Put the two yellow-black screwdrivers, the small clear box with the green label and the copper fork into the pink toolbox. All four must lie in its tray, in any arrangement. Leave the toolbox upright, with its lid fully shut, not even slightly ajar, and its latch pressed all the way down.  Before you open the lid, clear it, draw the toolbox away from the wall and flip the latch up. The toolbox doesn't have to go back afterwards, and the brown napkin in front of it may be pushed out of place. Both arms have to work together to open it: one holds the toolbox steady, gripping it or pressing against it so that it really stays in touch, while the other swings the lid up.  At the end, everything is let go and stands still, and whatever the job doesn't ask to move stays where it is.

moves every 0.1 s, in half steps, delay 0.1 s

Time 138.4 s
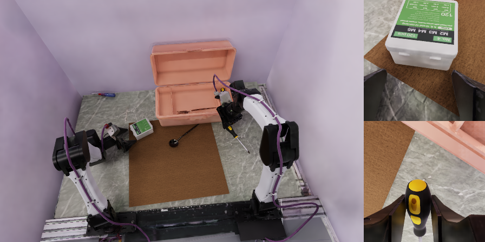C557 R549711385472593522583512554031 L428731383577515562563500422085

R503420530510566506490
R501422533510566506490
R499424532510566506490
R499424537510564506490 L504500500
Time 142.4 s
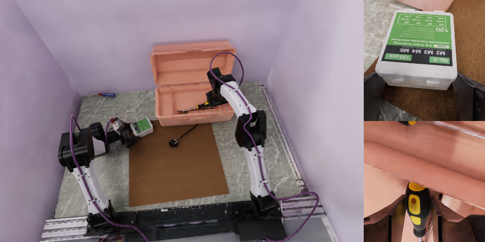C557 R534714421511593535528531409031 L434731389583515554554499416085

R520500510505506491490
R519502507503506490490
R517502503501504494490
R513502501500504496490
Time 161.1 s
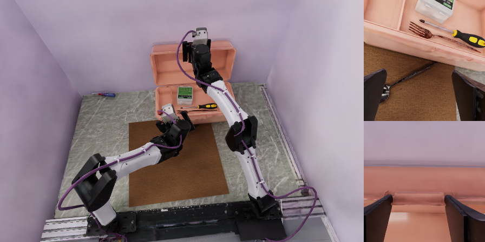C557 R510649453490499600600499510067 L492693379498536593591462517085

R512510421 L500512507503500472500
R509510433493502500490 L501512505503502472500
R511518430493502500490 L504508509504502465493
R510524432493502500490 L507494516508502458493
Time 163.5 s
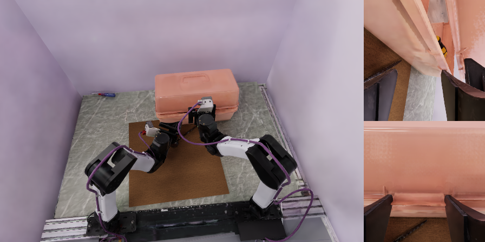C557 R516694398489512599599499512067 L490710385519521596529405515057

R502502501506504501490 L507470504512506472500
R502500501506506501490 L505474503511506474500
R502502501503506502490 L504476505511506474500
R502506501503506502490 L501482505508504475500
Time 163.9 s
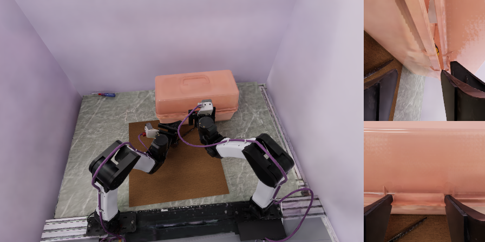C557 R516697397488511599599499512067 L490710385521517596518402513057

R502510501503506502490 L500486504508504475500
R502512501503506502490 L501484503508504475500
R502514501 L501482503510506476500
R503506502 L502480501508506479500
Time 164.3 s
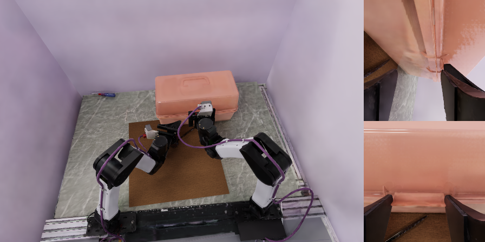C557 R516700397488512599599499512067 L490711386522514597510401512057

L502478501507506484500
L503474499507506488500
L503476499508506491500
L503478499507506492500
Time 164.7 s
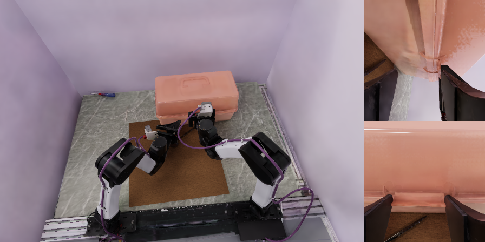C557 R516700397488511599599499512067 L490711386523512597505401512057

L503482499506504494500
R503502502 L503488499505504496500
R503502502 L501492498
R503500502
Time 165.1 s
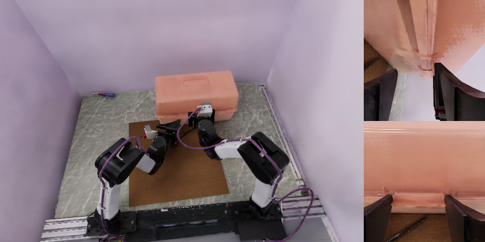C557 R515700397489510599599499511067 L491709386525509596502400509057

R503500502
R503500502
R503500502
R503500502
R503500502
R503500502497502501514 L499502518
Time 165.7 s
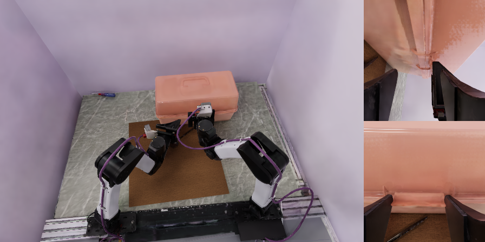C557 R515700397489509599599499511067 L490708386526508596502400508057

R503500502497502501513 L496502535
R504474493506502501511 L494502550
R491444483515494498500 L496500561
R489444484515492495500 L501500561
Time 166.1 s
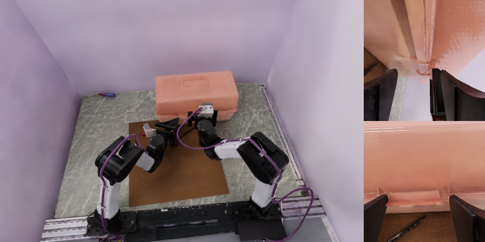C557 R517701397494510599600502506080 L488709390524508597501400508057

R491446488514492497500 L505502559
R490454489512490495460 L508504542498504503486
R487464490510486494460 L509506524498504503486
R485468491510484494466 L510506511498504503489
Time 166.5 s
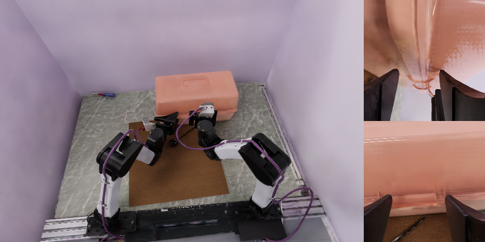C557 R518698396498508600600503502055 L487708398524507597501400507048

R482468491510484494493 L512504507
R482472491508484495500 L509502508
R482484491505486496500 L508502510
R484496493502488497500 L508500507
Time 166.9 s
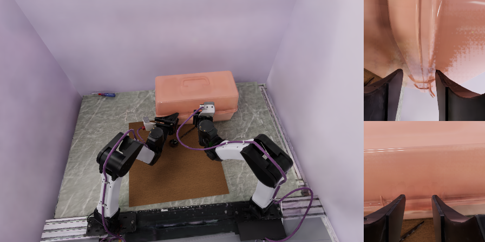C557 R518693396496504600600502504035 L488709398525508596501400508043

R489506496500492496500 L506500506
R492532498 L502502504
R497548501
R500550500
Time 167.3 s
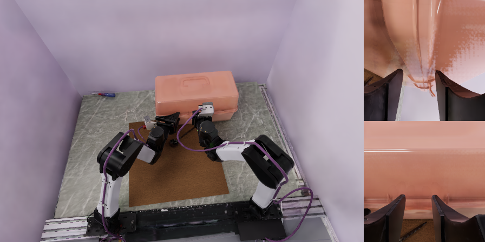C557 R516693395491502600600500509035 L489709399527508596501400508043

R499564502 L497502501499498502460
R499556502 L497502501499498502460
R501550503 L497502501499498502470
R502552501 L495504501499498502478
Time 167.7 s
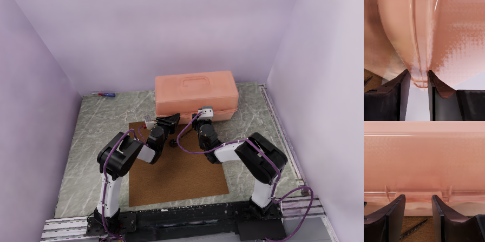C557 R516698395490501600600500510035 L489708399528508596501400508023

R503552507492502498500 L495504501499498502478
R502548513490502497500 L496504500499498502478
R501542517490502497500 L497504501
R501540522492502498500 L496504500
